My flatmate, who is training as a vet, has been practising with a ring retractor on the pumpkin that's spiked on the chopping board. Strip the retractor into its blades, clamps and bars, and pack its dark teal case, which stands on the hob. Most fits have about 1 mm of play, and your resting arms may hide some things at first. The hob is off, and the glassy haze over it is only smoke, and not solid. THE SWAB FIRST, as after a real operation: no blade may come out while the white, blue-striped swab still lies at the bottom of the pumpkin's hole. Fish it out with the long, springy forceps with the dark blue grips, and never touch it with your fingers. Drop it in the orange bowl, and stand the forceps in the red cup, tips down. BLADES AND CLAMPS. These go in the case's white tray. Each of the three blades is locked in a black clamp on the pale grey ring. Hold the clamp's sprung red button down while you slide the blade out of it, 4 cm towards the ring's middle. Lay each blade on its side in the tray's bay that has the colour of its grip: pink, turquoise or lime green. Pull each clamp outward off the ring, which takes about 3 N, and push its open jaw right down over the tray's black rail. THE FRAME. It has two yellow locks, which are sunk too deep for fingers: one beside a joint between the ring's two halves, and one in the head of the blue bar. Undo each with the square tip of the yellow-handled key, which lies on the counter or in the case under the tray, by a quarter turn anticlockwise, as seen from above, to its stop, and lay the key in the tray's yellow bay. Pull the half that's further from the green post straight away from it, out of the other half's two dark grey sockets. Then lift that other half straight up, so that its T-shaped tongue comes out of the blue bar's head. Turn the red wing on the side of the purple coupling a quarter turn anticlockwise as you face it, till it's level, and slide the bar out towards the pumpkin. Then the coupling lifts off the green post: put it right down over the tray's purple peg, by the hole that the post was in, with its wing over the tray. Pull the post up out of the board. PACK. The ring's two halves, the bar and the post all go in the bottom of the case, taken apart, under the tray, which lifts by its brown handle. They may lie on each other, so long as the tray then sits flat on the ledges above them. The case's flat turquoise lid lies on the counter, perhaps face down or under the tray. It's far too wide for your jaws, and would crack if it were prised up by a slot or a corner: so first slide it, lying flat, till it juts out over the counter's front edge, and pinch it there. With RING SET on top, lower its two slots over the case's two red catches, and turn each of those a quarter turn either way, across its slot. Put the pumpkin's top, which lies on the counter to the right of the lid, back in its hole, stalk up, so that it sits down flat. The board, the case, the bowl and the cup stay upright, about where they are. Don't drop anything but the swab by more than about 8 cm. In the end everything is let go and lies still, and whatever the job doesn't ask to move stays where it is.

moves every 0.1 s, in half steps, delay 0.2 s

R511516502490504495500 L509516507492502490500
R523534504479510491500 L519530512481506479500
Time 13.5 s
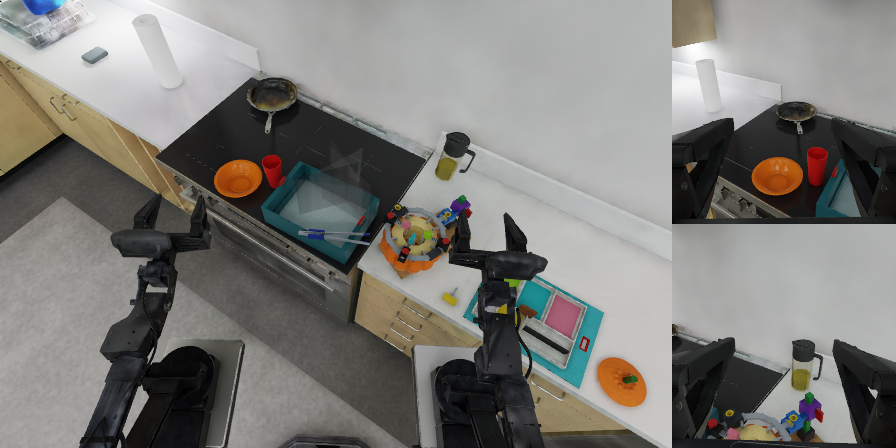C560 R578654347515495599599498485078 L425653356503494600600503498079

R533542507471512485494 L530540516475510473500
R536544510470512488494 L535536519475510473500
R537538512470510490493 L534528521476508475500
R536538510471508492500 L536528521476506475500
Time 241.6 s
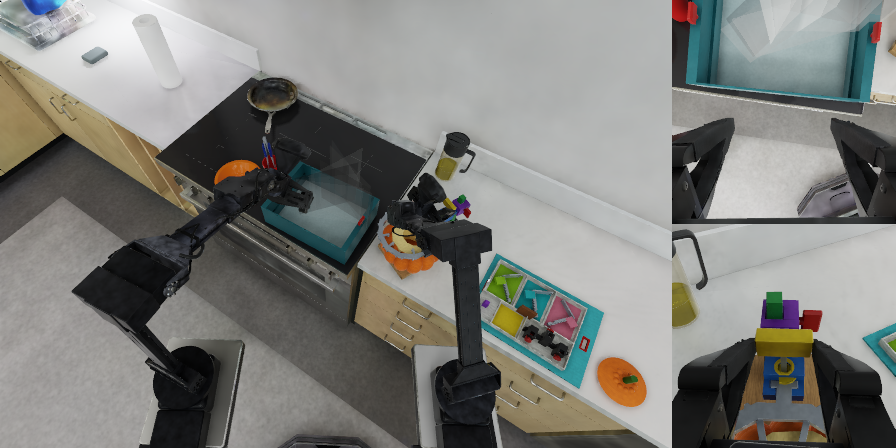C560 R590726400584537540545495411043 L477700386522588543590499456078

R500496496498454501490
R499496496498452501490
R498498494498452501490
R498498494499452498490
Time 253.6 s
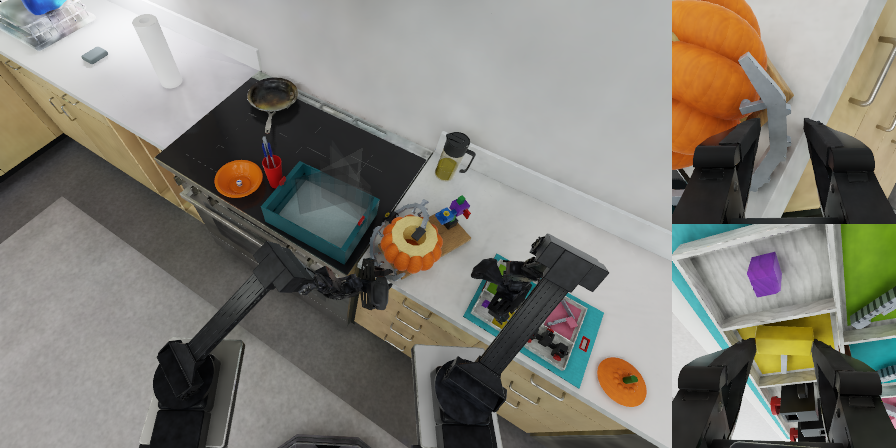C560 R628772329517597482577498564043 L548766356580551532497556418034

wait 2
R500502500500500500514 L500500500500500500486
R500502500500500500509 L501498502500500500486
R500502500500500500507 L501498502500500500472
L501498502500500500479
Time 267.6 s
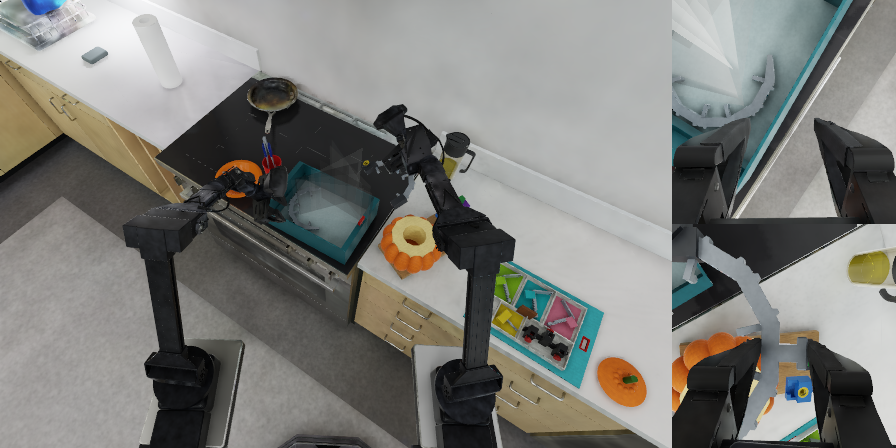C560 R553705421515589542583465544036 L467732396555584505499507400051

R427516506507500519490 L492472495503480486500
R417524508506500521490 L487468494503478484500
R430524503504500516490 L487474499504482488500
R432536502501500513490 L488476496502482489509
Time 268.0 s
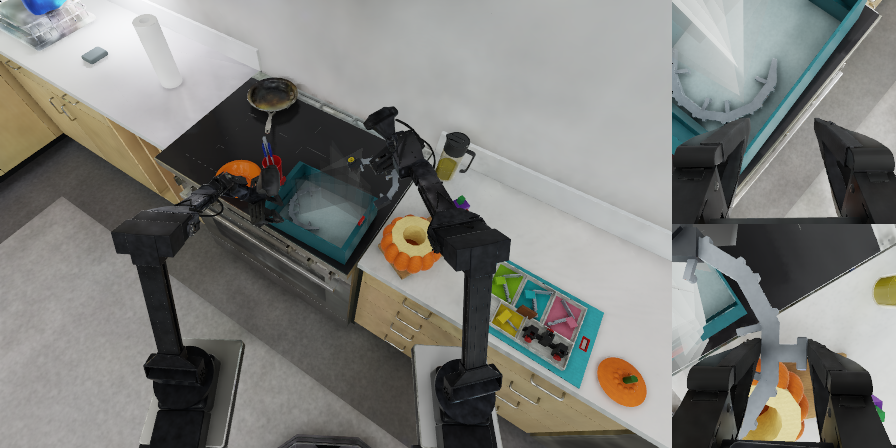C560 R544706422507589546586471542036 L465730395559580510509506401051

R430546503499500515490 L489474493501478487509
R423554506498500518490 L486472490503476486505
R438538505501500513490 L488476496505482490500
R436538507501500513490 L488478496503482490505
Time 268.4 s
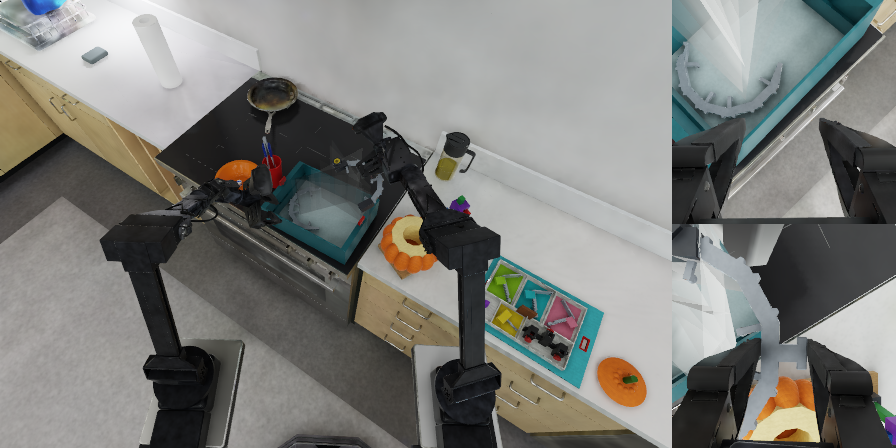C560 R533713422499588547588479542036 L463726393563575519523505403059

R431538511501500515490 L486476492502478489505
R423550510502502516490 L484472491501474487500
R437532509502500512490 L486478497503480490500
R437534509502500512490 L485480495503480490505
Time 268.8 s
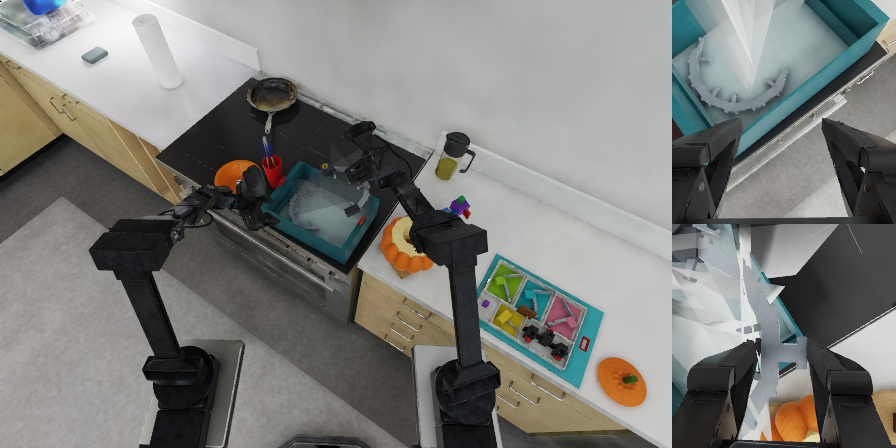C560 R524721423493588547590486541036 L461723392565571528535504406064

R436542512501502515490 L485478493503478490505
R429552510501502515490 L482474492502474489500
R441536508501500513490 L487480494503482492500
R449534507502500510490 L486482492502482493505
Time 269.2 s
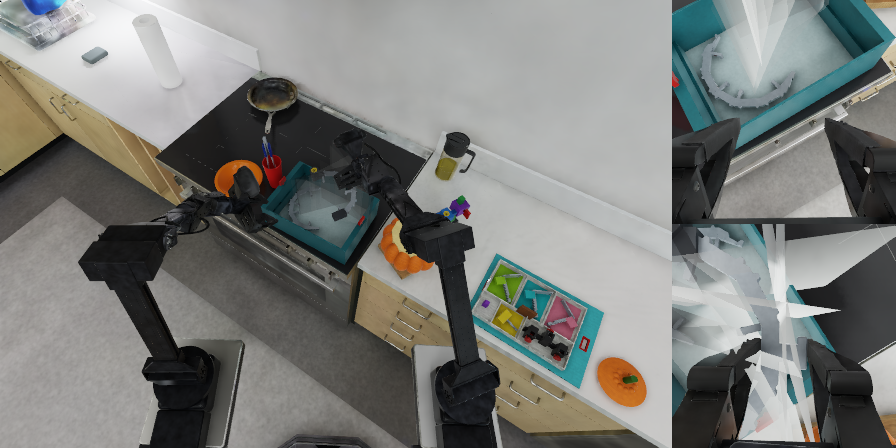C560 R515729424488588547591491540036 L459720390564567536547503412068

R460538507503500507490 L488482492502482493505
R466542506503502507490 L486482492502480493500
R466534506503500507490 L487486494502484493500
R469526508502500506490 L488488496502486495500
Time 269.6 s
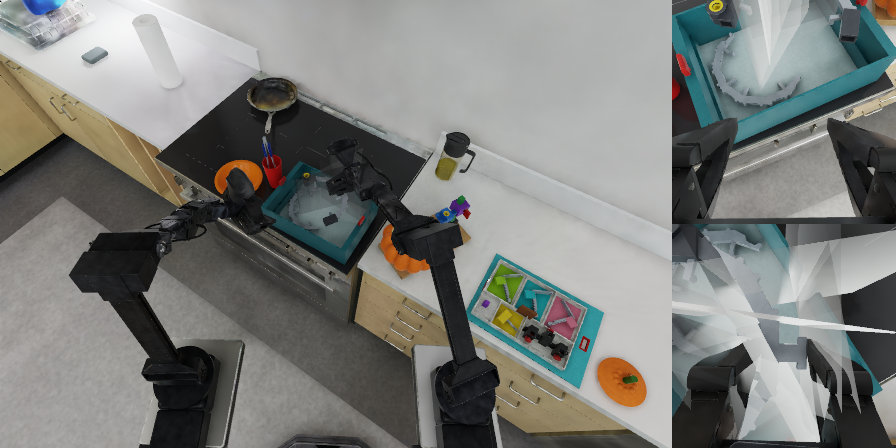C560 R510737424484587546591495540036 L457717389563564544556502417072

R472516506 L490490497502490495500
R476504505 L490488495502488495506
R479498506 L487488494502486495506
R483492506 L487486494502484495500
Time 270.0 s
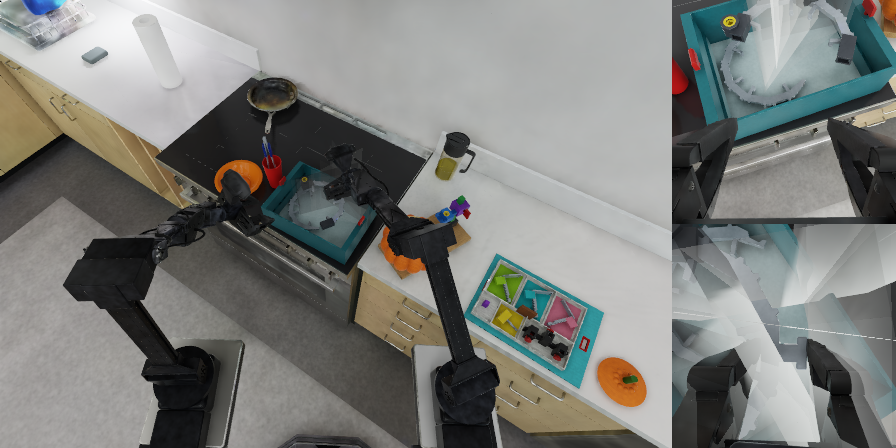C560 R508743424483587546592496540036 L455715388561562549563501422074

R482492505 L489486493502484495500
R482492505 L489488493500486496500
R482492505 L491488493500488496500
R486494503 L494492496501492497500
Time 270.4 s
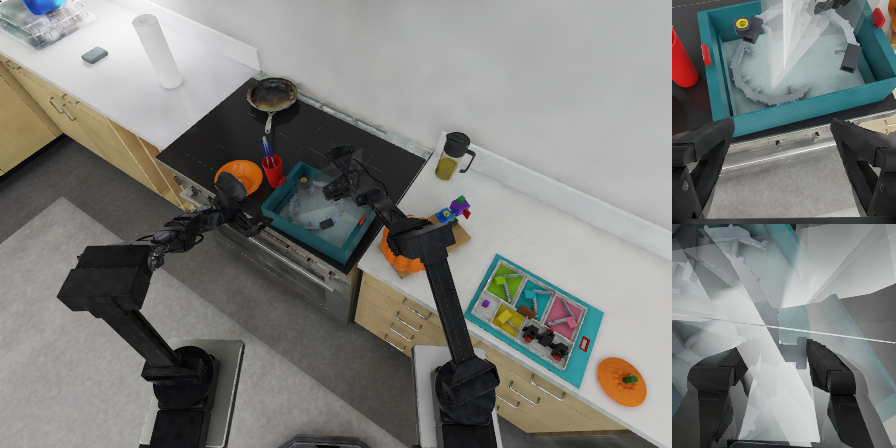C560 R507744425483587546592496540036 L454713387558560555569500427078

R492498501 L497498499
L497502499
hold
hold
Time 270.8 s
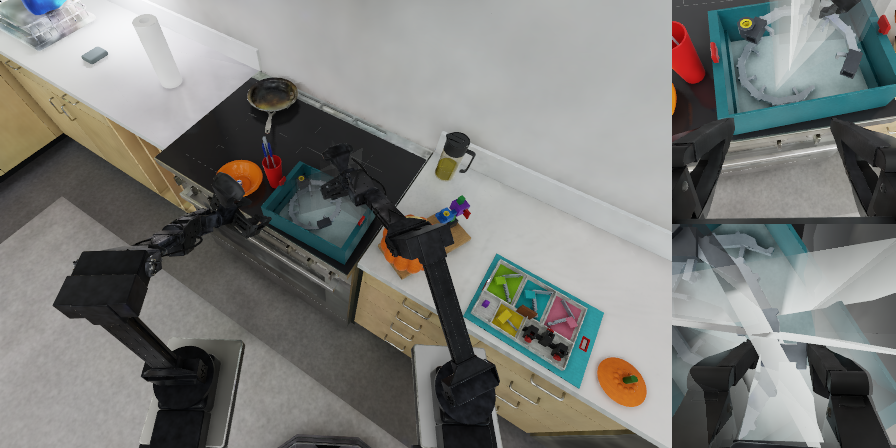C560 R505743425482586547592497540036 L452712386556559558572499431078

hold
hold
R502524499503500501490
R503550503505500502490
R506574500
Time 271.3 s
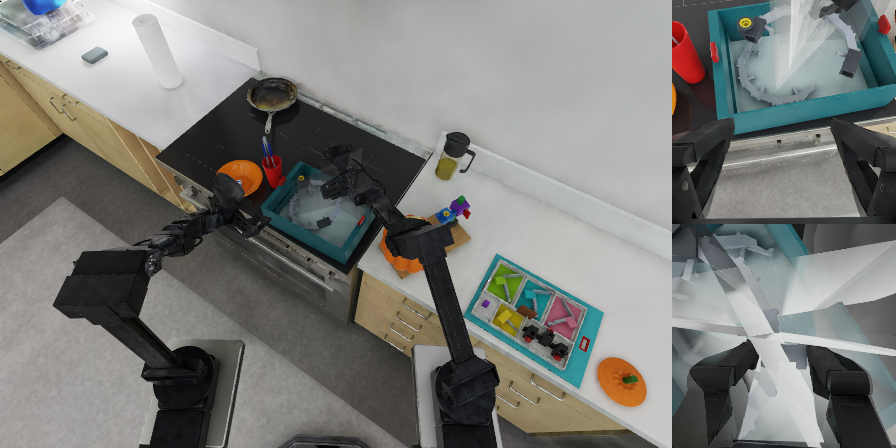C560 R505743425482586548592497540036 L452712386556559558572499431078

R509588495
R511562494
R511556496
R509546501
